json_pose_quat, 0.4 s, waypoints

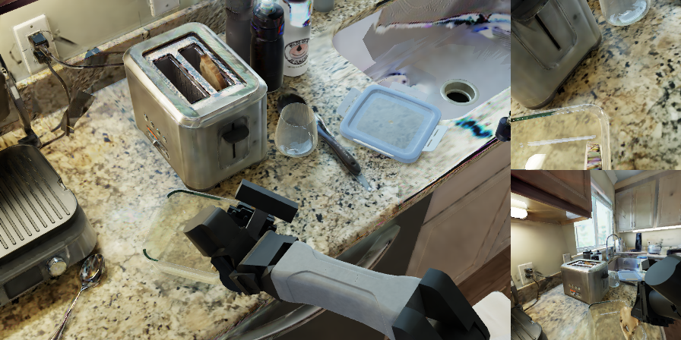R 332 10 82, 66 -53 -54, -74 -57 -34, 12. Camera -186 355 1025, 51 -38 -77, -60 -80 0
{"arm": {"position": [0.332, 0.010, 0.082], "rotation": [0.063, 0.749, -0.457, 0.476], "gripper": 0.012}}

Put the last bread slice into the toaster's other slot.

{"arm": {"position": [0.332, 0.010, 0.156], "rotation": [0.063, 0.755, -0.438, 0.485], "gripper": 0.010}}
